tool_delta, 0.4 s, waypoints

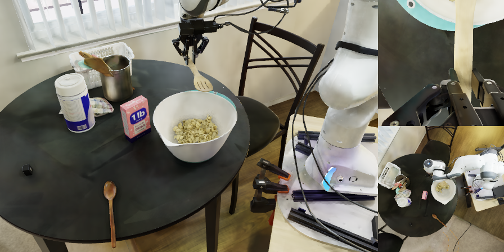R 2 588 1075, -1 100 -2, -97 -2 -26, 22. Camera 839, 0 64 77, 100 0 0

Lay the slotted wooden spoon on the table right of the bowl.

R360453567503502457478
